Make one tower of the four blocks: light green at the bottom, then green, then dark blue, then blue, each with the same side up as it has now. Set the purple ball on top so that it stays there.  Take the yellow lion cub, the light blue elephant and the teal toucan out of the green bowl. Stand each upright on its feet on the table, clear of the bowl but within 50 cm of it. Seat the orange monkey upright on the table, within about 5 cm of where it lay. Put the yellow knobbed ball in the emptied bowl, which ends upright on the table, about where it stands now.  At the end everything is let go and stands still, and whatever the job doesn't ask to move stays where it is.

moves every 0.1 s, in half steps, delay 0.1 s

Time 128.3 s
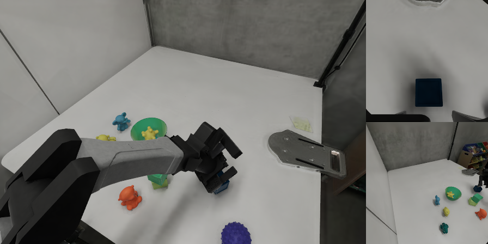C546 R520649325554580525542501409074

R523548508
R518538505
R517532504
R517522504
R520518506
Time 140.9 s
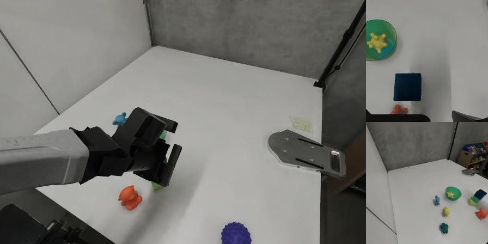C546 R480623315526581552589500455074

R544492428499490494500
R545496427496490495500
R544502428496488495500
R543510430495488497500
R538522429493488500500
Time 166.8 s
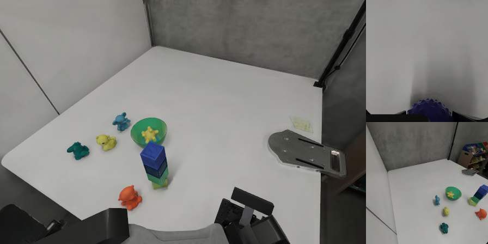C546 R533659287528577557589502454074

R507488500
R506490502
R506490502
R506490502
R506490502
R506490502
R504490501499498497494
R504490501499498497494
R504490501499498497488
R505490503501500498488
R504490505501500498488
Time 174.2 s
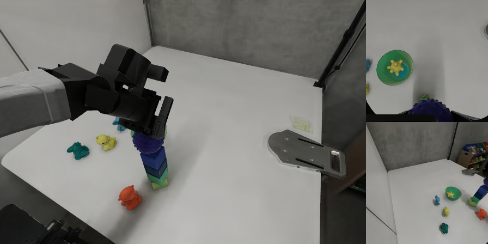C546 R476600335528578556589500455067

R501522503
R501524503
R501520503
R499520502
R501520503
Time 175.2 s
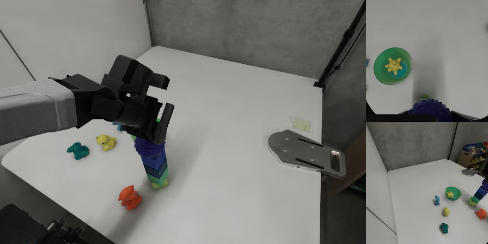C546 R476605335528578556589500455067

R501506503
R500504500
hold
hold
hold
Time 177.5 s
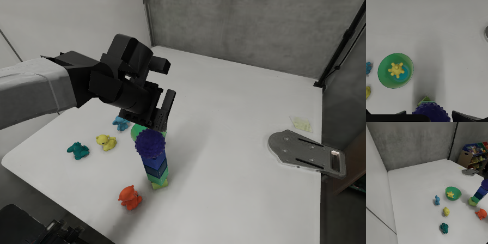C546 R477595337528578555589501454073

R498406489505500496500
R497426486
R500434490505500496500
R503444495505500496500
R507452500508500496500
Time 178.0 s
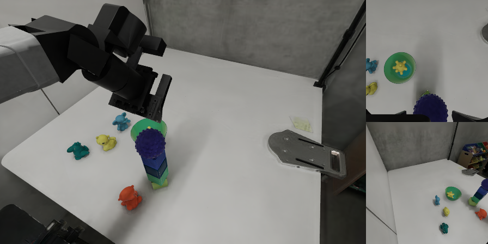C546 R475585335527580554589501454073

R508462503508500496500
R507472500505500496500
R507472500505500496500
R507472500505500496500
R506476502505500496500
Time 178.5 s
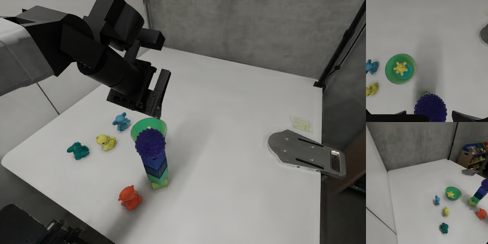C546 R475582335527579555589501454073

R503486499
R501492498
R501494498
R501494498
R501494498
R501494498
R501494498
R501496498
hold
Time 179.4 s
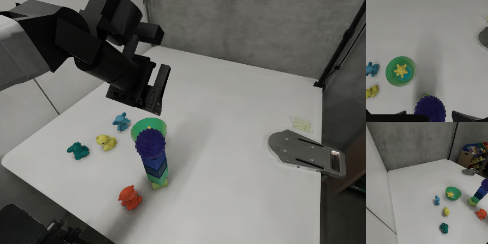C546 R476580335528578556589500454073

hold
hold
hold
hold
hold
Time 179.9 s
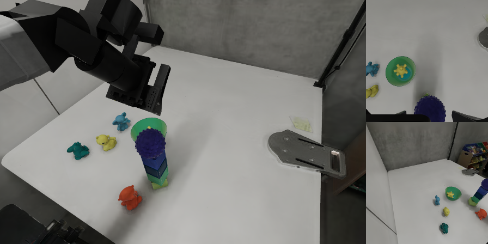C546 R476580335528578556589500455073

hold
hold
hold
hold
hold
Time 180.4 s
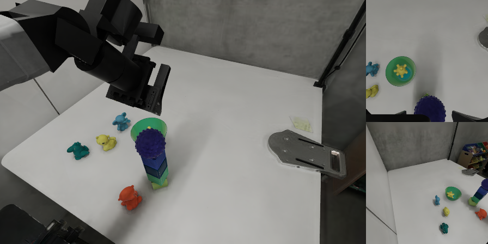C546 R476580335528578556589500455073

done
